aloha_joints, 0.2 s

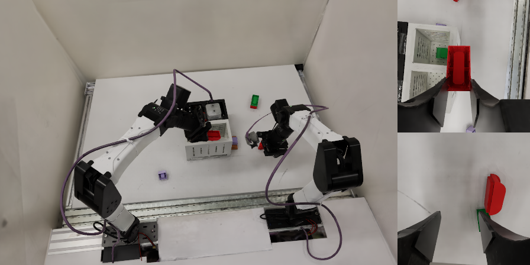R joints 4 88 60 -63 -15 -93, 254 -278 73, -3 26 -97, 99 12 0, 53. L joints -38 92 87 -46 34 34, 266 -3 230, 7 -76 -64, -100 -9 1, 31. Camera -184 49 966, 53 -3 -85, -10 -100 -2
[-0.663, 1.604, 1.518, -0.799, 0.596, 0.588, 0.36, 0.066, 1.540, 1.048, -1.096, -0.256, -1.621, 0.61]

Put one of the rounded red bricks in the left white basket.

[-0.585, 1.821, 1.794, -1.156, 0.603, 0.777, 0.23, 0.066, 1.540, 1.048, -1.096, -0.256, -1.621, 0.62]
